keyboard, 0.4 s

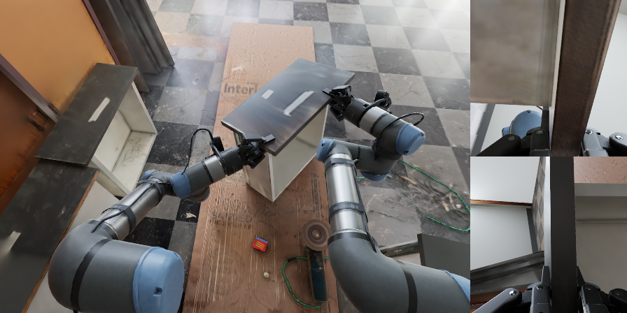R 321 608 598, -46 29 84, 21 95 -22, 23. L 110 612 404, 89 -8 46, -20 -96 22, 22. Camera 1091, 0 87 50, 100 0 0

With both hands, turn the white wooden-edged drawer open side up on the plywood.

R> d4 r2 w6 k1 q2 l2 x22 L> d9 r1 k1 q2 l1 x22
